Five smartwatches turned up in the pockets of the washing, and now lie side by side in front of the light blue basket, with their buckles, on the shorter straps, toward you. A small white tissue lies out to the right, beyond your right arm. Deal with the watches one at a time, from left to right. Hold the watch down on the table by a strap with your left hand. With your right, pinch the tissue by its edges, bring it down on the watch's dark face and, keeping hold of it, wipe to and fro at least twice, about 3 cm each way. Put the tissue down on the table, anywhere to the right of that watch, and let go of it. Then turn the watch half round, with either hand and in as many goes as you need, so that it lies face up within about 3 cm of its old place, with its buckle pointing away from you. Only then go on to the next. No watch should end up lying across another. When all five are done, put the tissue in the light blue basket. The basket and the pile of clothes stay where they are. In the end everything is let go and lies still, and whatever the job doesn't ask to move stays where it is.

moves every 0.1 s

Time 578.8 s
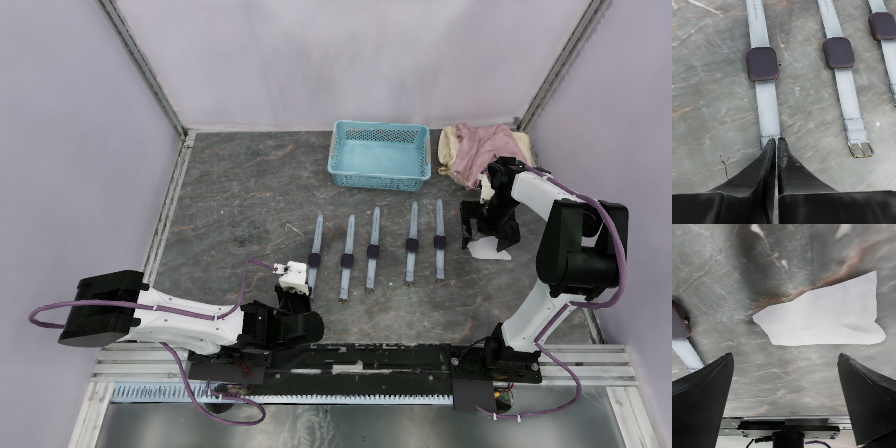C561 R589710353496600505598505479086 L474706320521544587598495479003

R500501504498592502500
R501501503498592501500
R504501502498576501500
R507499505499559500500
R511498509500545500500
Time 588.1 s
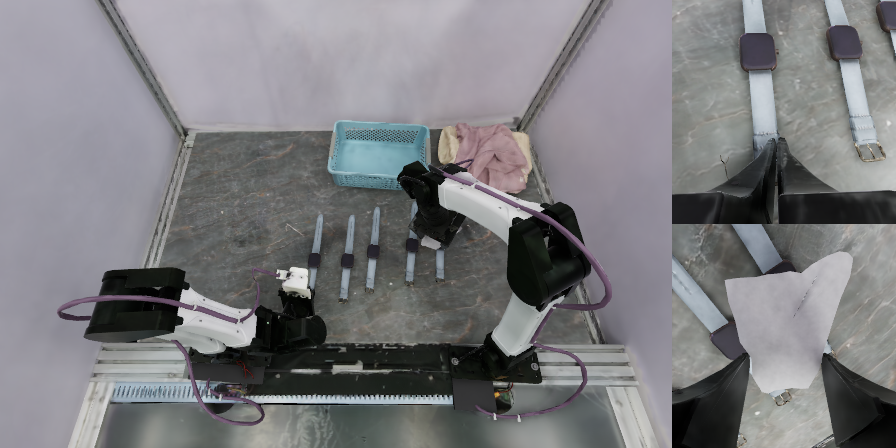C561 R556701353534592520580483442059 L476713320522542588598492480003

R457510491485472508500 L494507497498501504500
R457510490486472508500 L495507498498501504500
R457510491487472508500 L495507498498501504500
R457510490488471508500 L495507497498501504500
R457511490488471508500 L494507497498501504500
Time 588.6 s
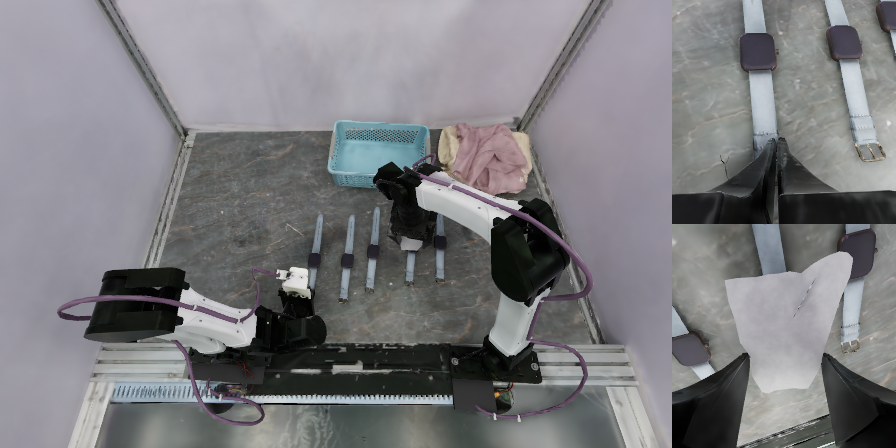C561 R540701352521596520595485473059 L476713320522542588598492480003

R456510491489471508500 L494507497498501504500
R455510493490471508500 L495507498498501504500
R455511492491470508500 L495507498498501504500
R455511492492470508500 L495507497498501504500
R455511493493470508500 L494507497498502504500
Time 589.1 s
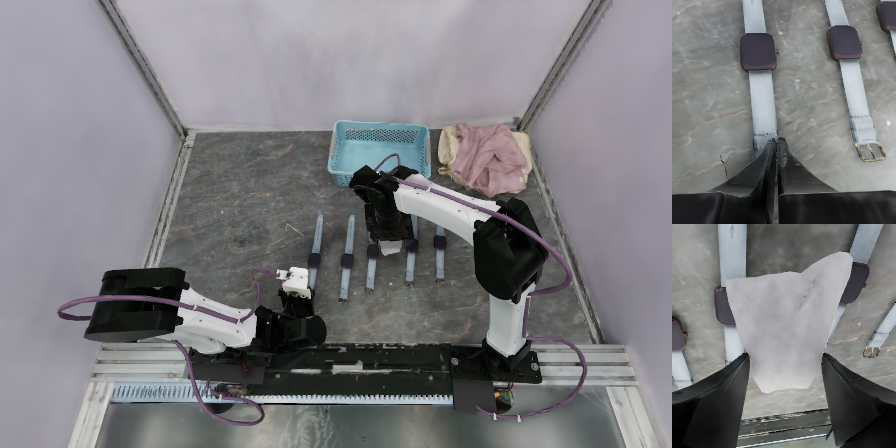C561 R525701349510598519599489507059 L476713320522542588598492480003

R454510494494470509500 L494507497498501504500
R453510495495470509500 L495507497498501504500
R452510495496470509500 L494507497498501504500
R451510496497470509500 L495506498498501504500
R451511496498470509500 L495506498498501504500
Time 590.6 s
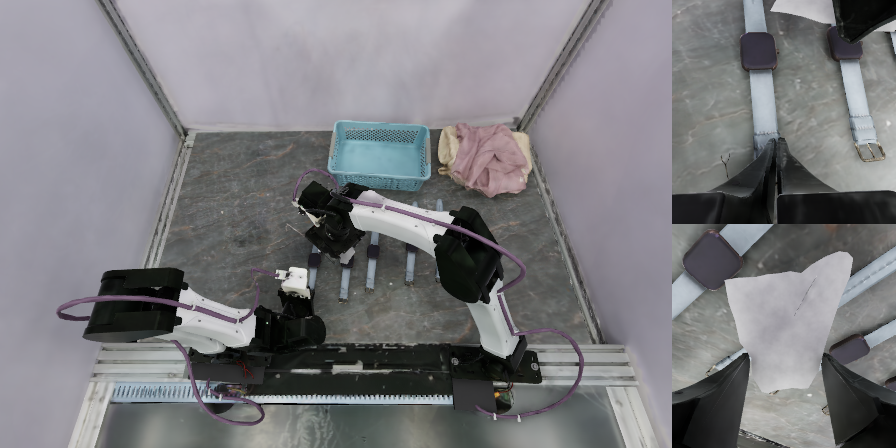C561 R493704345484597517568499574059 L476713320522542588598492480003

R474513499499488507500 L496506498498502504500
R474513499499489507500 L496506498498501504500
R474513499499489507500 L496506498498501504500
R475513499499489507500 L496506498498501504500
R478512499499491506500 L496506498498502504500
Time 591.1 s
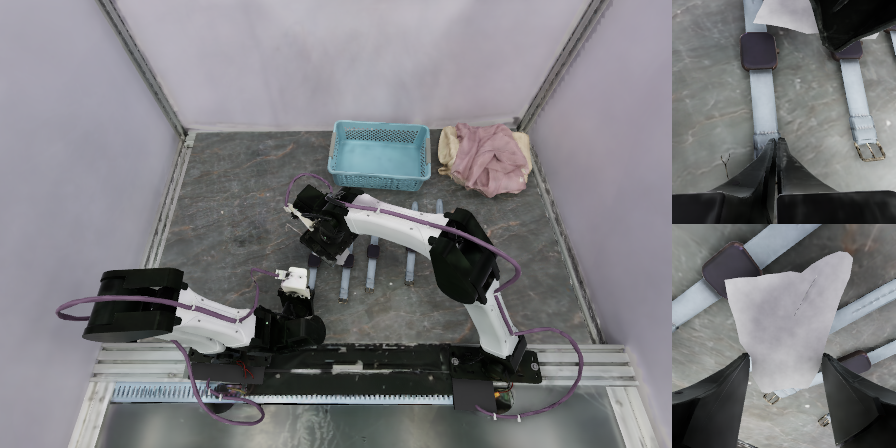C561 R489705344481597517561498579059 L476713320522542588598492480003

R481511499498493506500 L496506498498502505500
R483510500498495506500 L496506498498501504500
R484510500497495505500 L496506498498501504500
R484510500497496505500 L496506498499501504500
R485510500497496505500 L496506498499502505500
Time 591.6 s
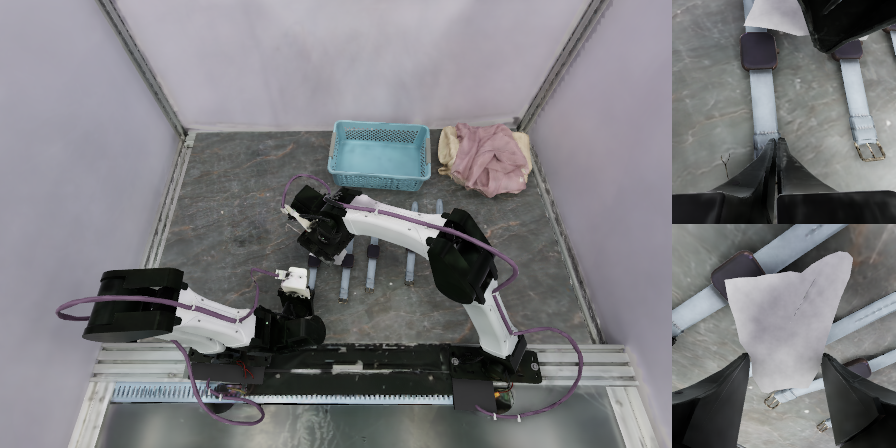C561 R487706345478596516559499581059 L476713320522542588598492480003

R488510499497497504500 L496506498498502505500
R492506499498497503500 L496506498498501504500
R495502500 L496506498498501504500
R498499500 L496506498498502504500
L496506498499502505500
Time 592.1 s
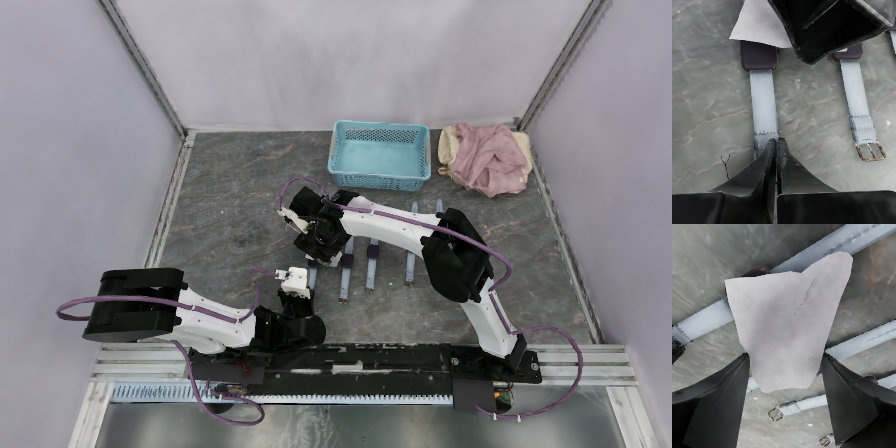C561 R484708344475596513556503583059 L476713320522542588598492480003

L496506498499501504500
L496506498498501504500
L496506498498501504500
L496506498498501505500
L496506498499502505500
L496506498499502505500
L496506498498501504500
L496506498498501504500
L496506498498502504500
R501505500499501498500 L496506498499502505500
R501511500497501496500 L496506498499501505500
R501513500497501495500 L496506498498501504500
R502516500496501494500 L496506498498501504500
R504515498496501495500 L496506498499501504500
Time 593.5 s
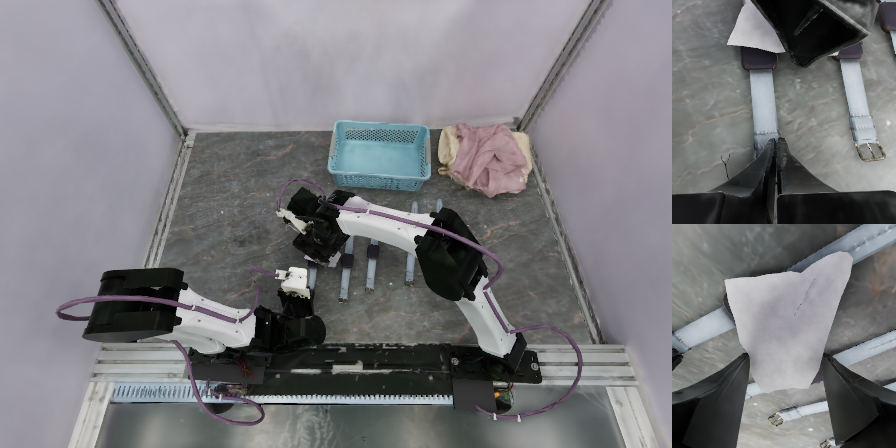C561 R484711345477597512556503583059 L476713320522542588598492480003

R504512498497501495500 L496506498499502505500
R503507499498501497500 L496506498499502505500
R502505499498501497500 L495506498498501504500
R502504499 L496506498498501504500
R502504499 L496506498498501504500
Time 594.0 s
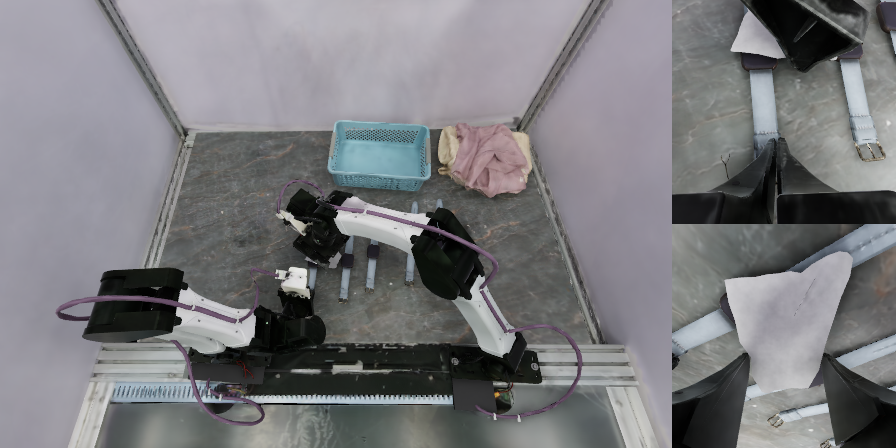C561 R484712344478597511556503583059 L476713320522542588598492480003

R503504499 L496506498499502505500
R503505499 L496506498499502505500
R499505494499499498500 L496506498498501504500
R495504489499498498500 L496506498498501504500
R490504481499496498500 L496506498498502504500
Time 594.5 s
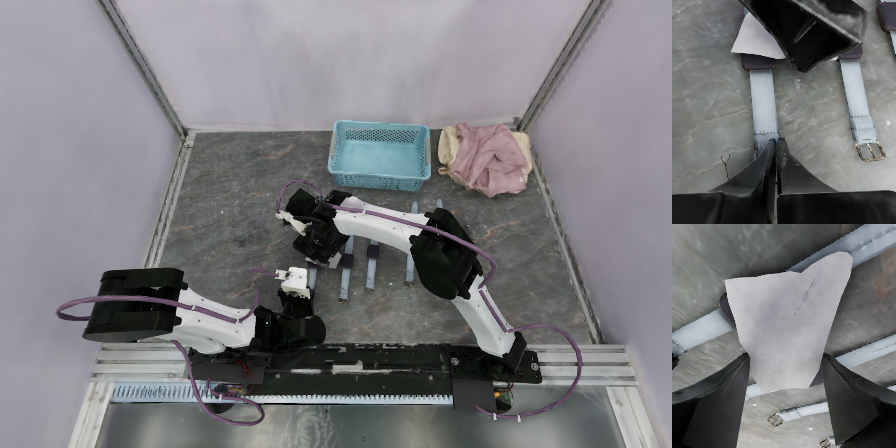C561 R484712344480597510556503583059 L476713320522542588598492480003

R486505473498493497500 L496506498499502505500
R486505472498493497500 L496506498499502505500
R489503476498494497500 L496506498498501504500
R499502491498499498500 L496506498498501504500
R506501503498502498500 L496506498499502504500
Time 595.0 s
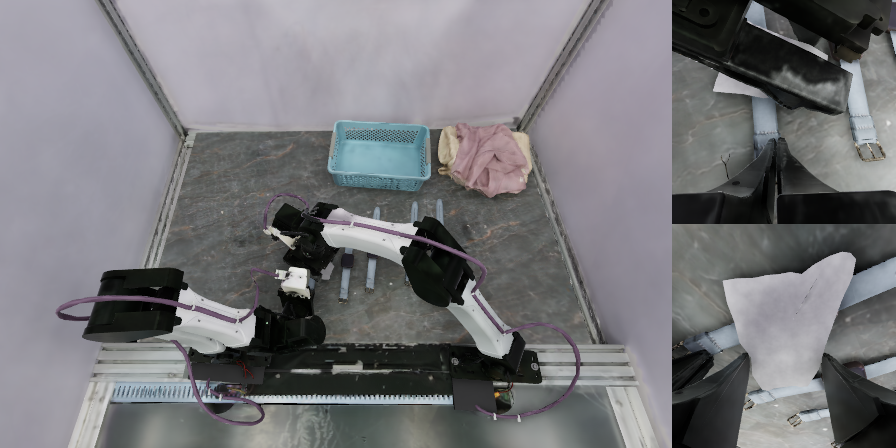C561 R479713337481598508549502587059 L476713320522542588598492480003

R512501514498505498500 L496506498499502505500
R515502520497507498500 L496506498498502504500
R517502523497508498500 L496506498498501504500
R518502521498508497500 L496506498499501504500
R509502507498503497500 L496506498498502505500
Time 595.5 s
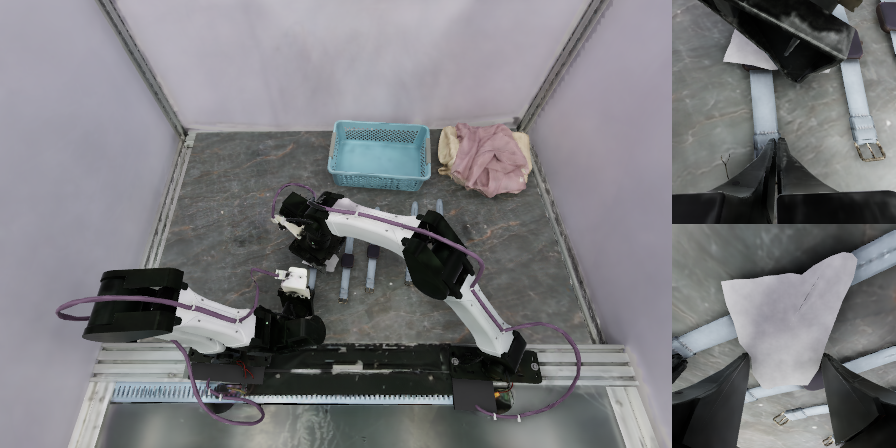C561 R482713343483598507554503584059 L476713320522542588598491480003

R501502494498500497500 L496506498498502504500
R493502483498497497500 L496506498498501504500
R490502477498495497500 L496506498499501504500
R488503474498494497500 L496506498498502505500
R489502475498494497500 L496506498499502505500
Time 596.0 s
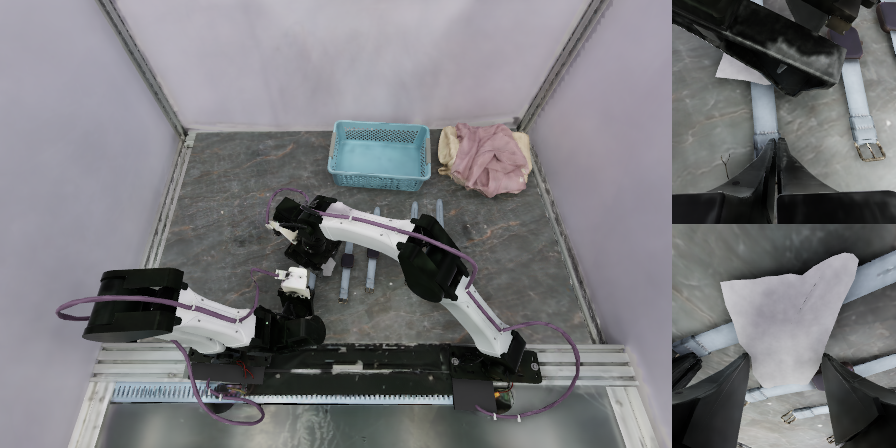C561 R479714338485599505551503586059 L476713320522542588598491480003

R498502490498499497500 L496506498499501504500
R506502504498502497500 L496506498498501504500
R513501515498506498500 L496506498498501505500
R517501521498508498500 L496506498499501505500
R519502524498508497500 L496506498499502505500
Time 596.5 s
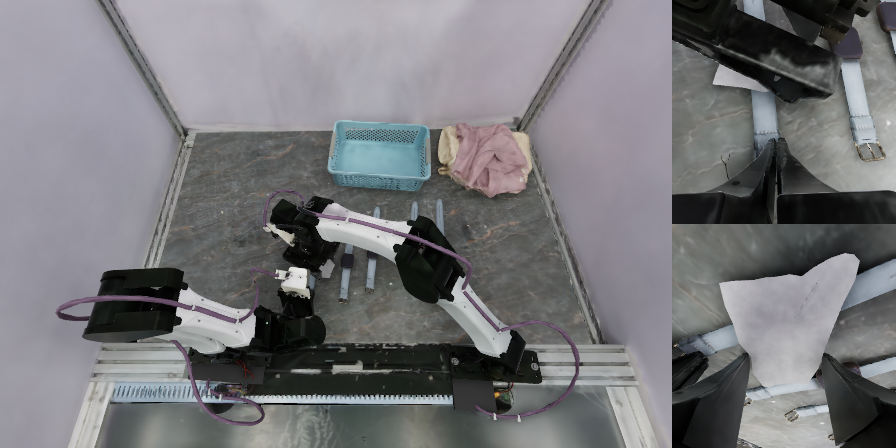C561 R480714339486599504551503586059 L476713320522542588598492480003

R518502522498508497500 L496506498499502505500
R509502507498503497500 L496506499498501504500
R501502493498500497500 L496506498498501504500
R494502482498497497500 L496506498498502504500
R491503476498495497500 L496506498499502504500
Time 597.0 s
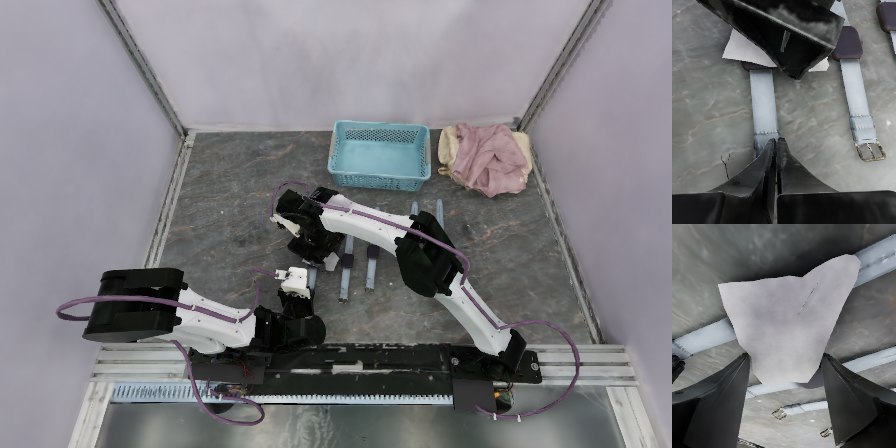C561 R482714343488599504554504584059 L476713320522542588598492480003

R489503474498494497500 L496506498499502505500
R490503475498494497500 L496506498498502505500
R498502490498499497500 L496506498498501505500
R506501503498502497500 L496506498499502504500
R514501514498506497500 L496506498498502504500
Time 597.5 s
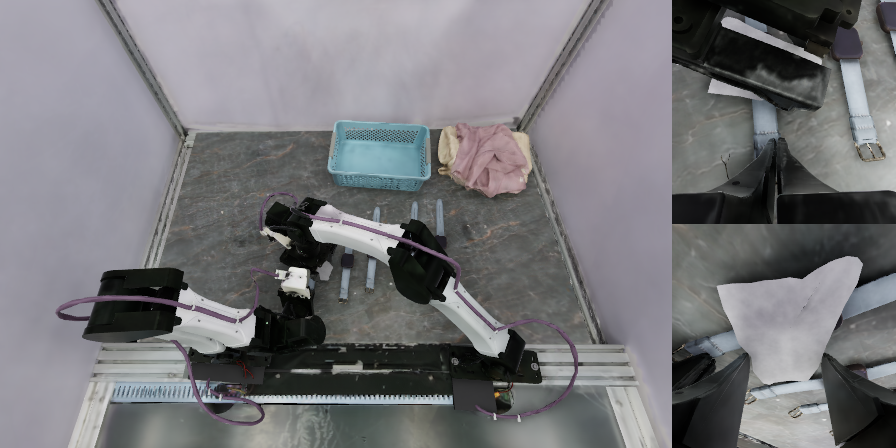C561 R478714337490599502549503587059 L476713320522542588598491480003

R517501520498507497500 L496506498498502505500
R519502523498508497500 L496506498498502505500
R518502521498508497500 L496506498499502504500
R516488515498506497500 L496506498499502505500
R515473511499505497500 L496506498498501505500
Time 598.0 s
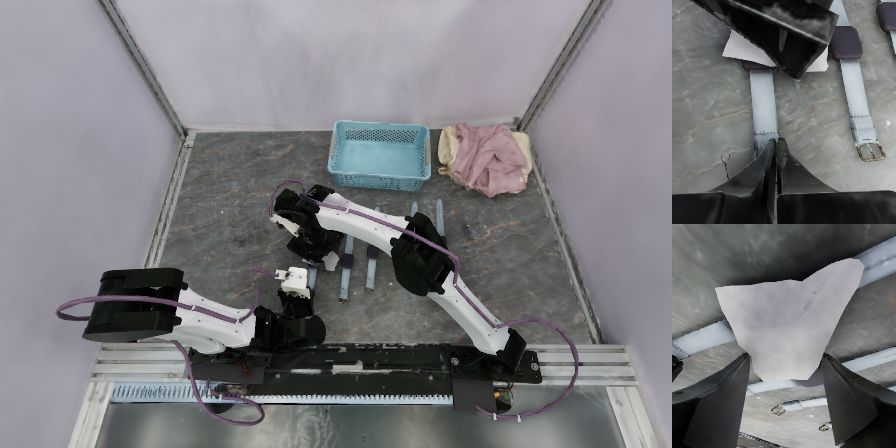C561 R482713344492600501555504583059 L476713320522542588598491480003

R512474507499504498500 L496506498498502505500
R511482503499503498500 L496506498499502504500
R511494499498503497500 L496506498498502504500
R509496499498502497500 L496506498498501505500
R506497500 L496506498499502505500
